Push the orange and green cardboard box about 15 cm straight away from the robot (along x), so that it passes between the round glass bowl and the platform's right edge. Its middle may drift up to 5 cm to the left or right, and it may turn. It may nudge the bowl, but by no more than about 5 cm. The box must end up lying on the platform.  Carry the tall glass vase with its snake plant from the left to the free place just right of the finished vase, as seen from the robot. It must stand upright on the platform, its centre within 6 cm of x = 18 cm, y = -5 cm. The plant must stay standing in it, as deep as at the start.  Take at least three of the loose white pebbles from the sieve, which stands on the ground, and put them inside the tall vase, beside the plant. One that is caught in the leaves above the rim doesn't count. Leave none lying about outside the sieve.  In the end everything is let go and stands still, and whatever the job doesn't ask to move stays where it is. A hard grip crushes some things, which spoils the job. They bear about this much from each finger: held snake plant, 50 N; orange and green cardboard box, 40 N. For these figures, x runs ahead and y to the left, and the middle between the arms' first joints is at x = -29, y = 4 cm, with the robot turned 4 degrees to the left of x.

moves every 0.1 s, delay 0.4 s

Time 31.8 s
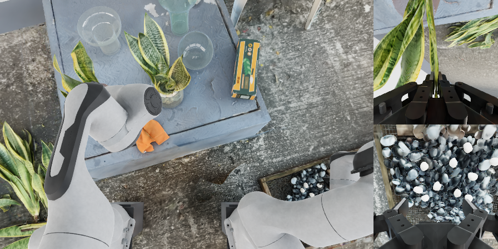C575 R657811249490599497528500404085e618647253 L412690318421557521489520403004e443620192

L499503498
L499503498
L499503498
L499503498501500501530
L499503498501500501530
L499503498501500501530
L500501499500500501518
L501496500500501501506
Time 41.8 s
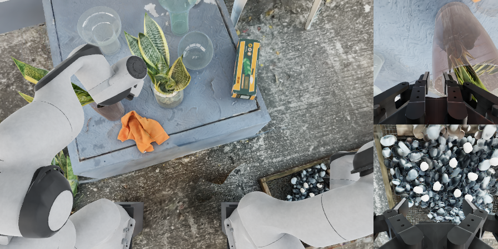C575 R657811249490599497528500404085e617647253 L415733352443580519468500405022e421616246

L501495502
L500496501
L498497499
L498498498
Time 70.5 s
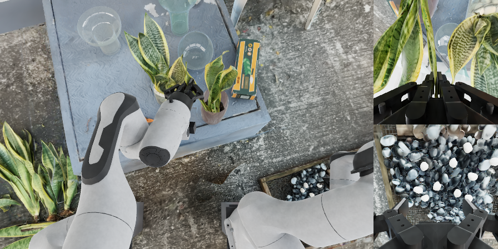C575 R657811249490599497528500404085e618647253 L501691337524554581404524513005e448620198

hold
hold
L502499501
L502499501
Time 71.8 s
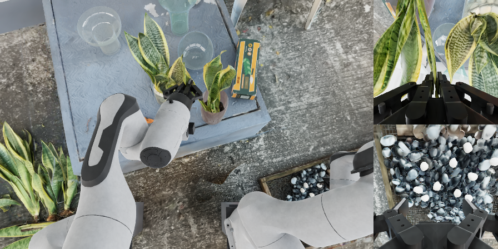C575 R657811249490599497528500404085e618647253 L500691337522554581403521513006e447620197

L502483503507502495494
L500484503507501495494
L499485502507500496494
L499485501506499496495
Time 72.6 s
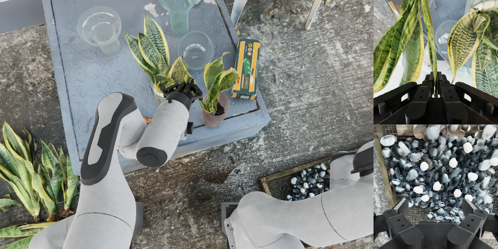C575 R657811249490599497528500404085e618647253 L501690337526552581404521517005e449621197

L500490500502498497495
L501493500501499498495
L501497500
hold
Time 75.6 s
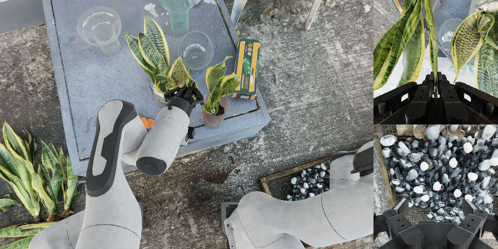C575 R657811249490599497528500404085e618647253 L502689334528548583405525518005e452624192

L498497499
L499498499
hold
hold
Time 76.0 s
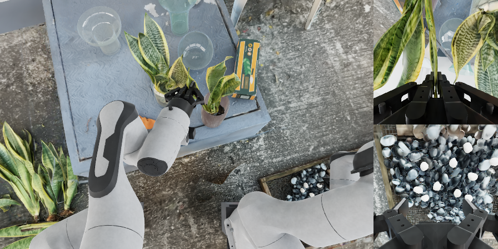C575 R657811249490599497528500404085e618647253 L502689334527547584405524517005e454625192

hold
hold
hold
L501502501
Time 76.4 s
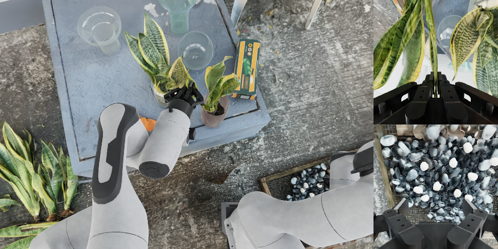C575 R657811249490599497528500404085e618647253 L502689334526546585404523517005e456627189

L501504501
L501505501
L501506500499501499495
L501507500
L501507500499501498495
L501505500
L501503500
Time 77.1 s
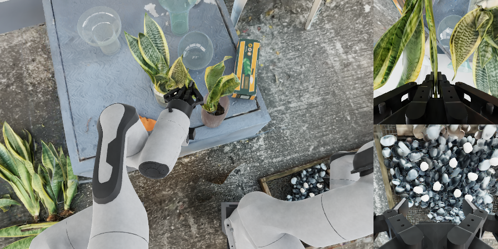C575 R657811249490599497528500404085e618647253 L501689334526546585404523516005e456627189

L502502500
L502501500
L502501500
L502501500
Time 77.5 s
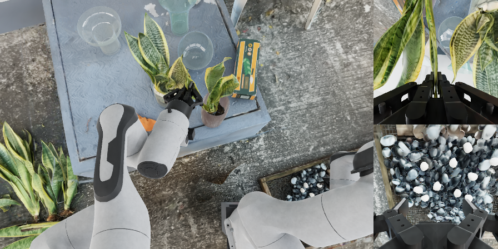C575 R657811249490599497528500404085e618647253 L501690334527546585405525517005e457627190

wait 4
L501500501499500500514
L501500501499500500510
L501500501499500500510
hold
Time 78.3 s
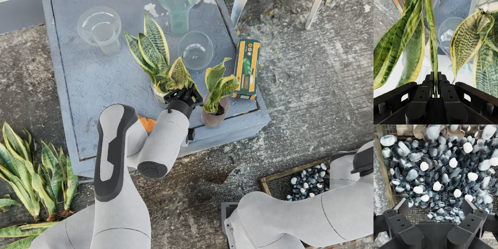C575 R657811249490599497528500404085e618647253 L501691334527546585405525517005e458627190

hold
hold
hold
L500502500
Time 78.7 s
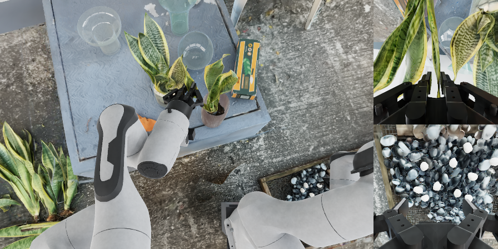C575 R657811249490599497528500404085e618647253 L501690334527545585405526517015e458627190

L500503500
L501503499
L501502499
L501502499
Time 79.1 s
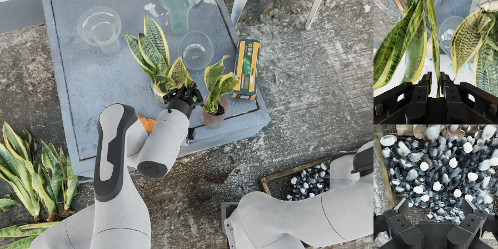C575 R657811249490599497528500404085e618647253 L502690334527545585405526517015e458627190

hold
hold
hold
hold
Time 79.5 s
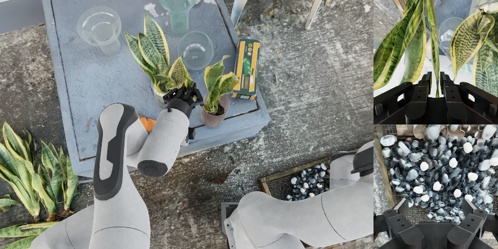C575 R657811249490599497528500404085e618647253 L501690334527546585405526516015e457627191

hold
L500500499
L502500499
L503500499
L503500499
L504499499
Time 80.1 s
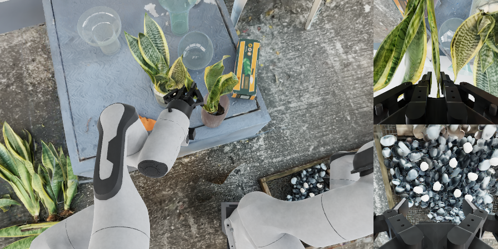C575 R657811249490599497528500404085e618647253 L502691334527546584405526517015e457626191

L504499499
L504500499
L503500500
L502500500
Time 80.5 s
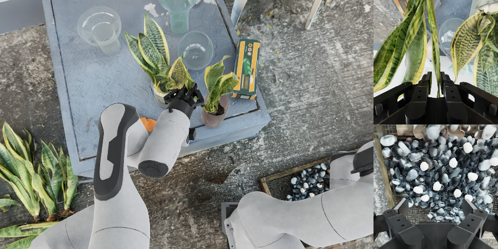C575 R657811249490599497528500404085e618647253 L502691334527546584405525517015e457626191

hold
hold
hold
hold
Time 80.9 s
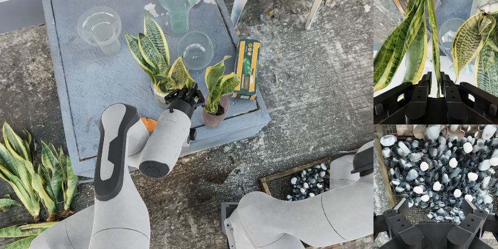C575 R657811249490599497528500404085e618647253 L503691333527546584405525517015e457626191

hold
hold
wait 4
L498500501
L496500502
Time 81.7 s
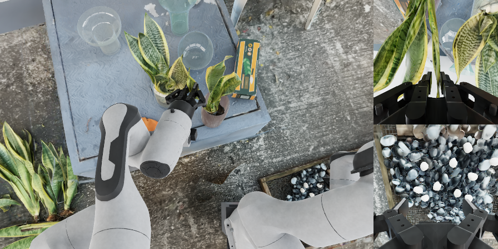C575 R657811249490599497528500404085e618647253 L503691333527546584405525517015e457627191

L495500502
L494500502
L493500502
L493500501
L493500501
L493500500
L492500500
L492500500
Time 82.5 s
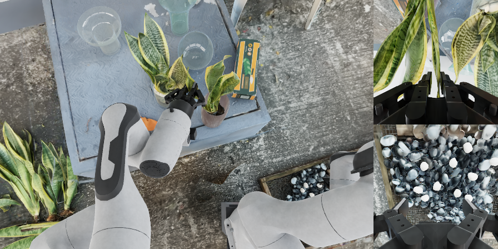C575 R657811249490599497528500404085e618647253 L502691334527547584405525517015e457627191

L492500500
L493500499
L494500499
L494501499
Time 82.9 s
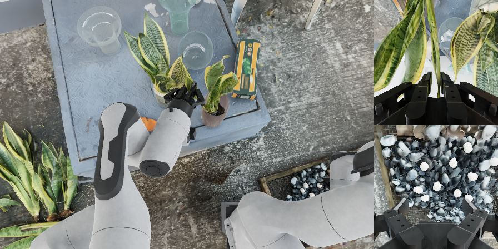C575 R657811249490599497528500404085e618647253 L502691334526547585404525516015e457627191

L495501498
L496502498
L498502498
hold
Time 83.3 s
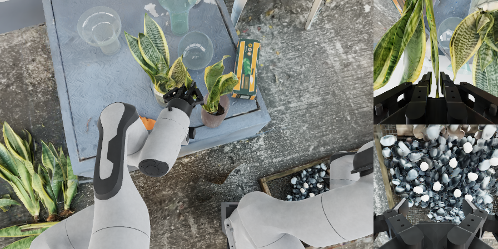C575 R657811249490599497528500404085e618647253 L501690335526546585404525516015e457626191

hold
hold
hold
R499506500500500500460 L501499500500500501527
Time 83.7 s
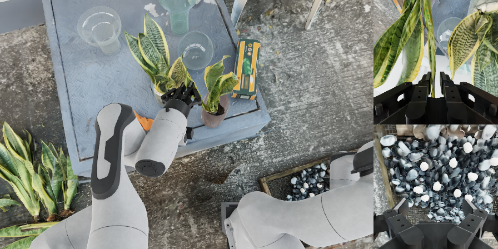C575 R657811249490599497528500404085e618647253 L500691334527546585405526516015e457626191

R499512499500500500460 L501499500500500500527
R498527498500500500460 L500499500500500500527
R497540497501500500474 L501499500500500500514
R499539497501500500489
